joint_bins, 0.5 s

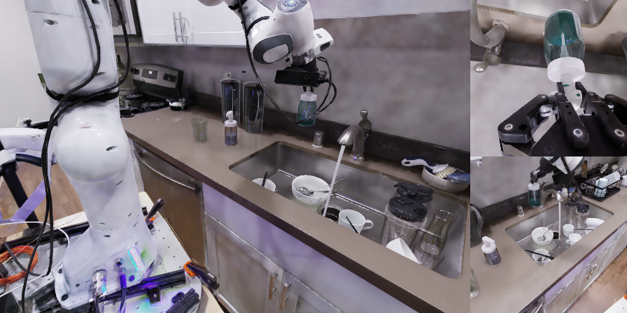R joints -6 5 10 -119 43 165 -53, 715 40 303, 66 24 -71, -34 94 0, 23. Camera -22 -492 468, 53 71 -46, 80 -60 -1

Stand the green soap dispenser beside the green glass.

131 111 133 111 159 110 80 0
